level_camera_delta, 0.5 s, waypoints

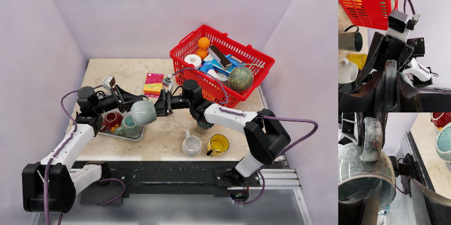R -74 625 340, -99 15 -1, 14 92 36, 46. L -119 584 379, 87 9 48, 9 -100 3, 18. Camera 855, 0 88 48, 100 0 0

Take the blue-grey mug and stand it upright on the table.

R498496502502501502500 L500500500500500500482
